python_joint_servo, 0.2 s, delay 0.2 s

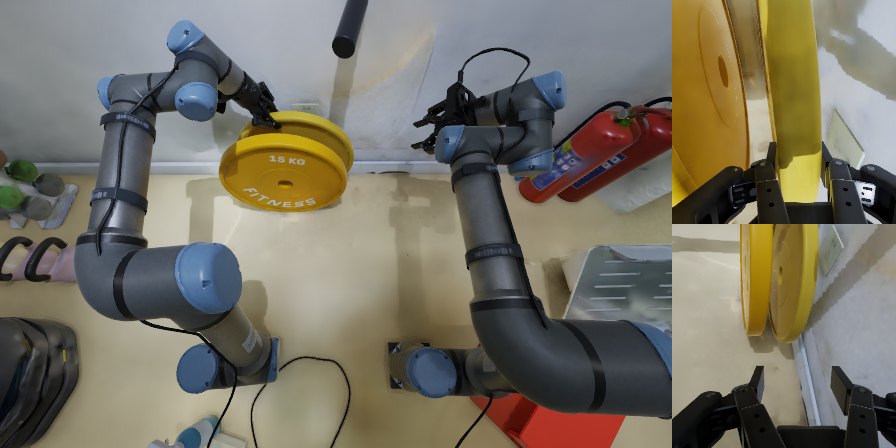R joints -91 -97 -86 -68 132 -82, 604 -278 428, 27 65 -71, 96 -13 24, 61. L joints -84 -110 -63 -90 64 -84, 689 130 398, 15 -43 -89, 99 1 16, 36. Camera 73 -65 1026, 40 1 -92, 1 -100 -1
right.servo_j([-1.590, -1.688, -1.505, -1.179, 2.295, -1.438])
right.gripper.move(0.061)
left.servo_j([-1.461, -1.925, -1.108, -1.566, 1.118, -1.468])
left.gripper.move(0.036)

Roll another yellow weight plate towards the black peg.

right.gripper.move(0.060)
left.servo_j([-1.565, -1.959, -1.047, -1.555, 1.188, -1.556])
left.gripper.move(0.000)
